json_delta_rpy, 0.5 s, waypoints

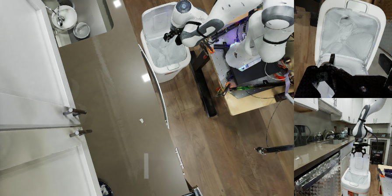R 347 -232 -93, 0 1 -100, 98 22 0, 87. Camera 668 222 1149, -4 -11 -99, -95 30 0

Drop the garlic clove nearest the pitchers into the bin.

{"arm": {"position": {"x": 3.0, "y": -3.7, "z": -1.3}, "rotation": {"roll": -0.6, "pitch": -0.2, "yaw": 0.5}}}
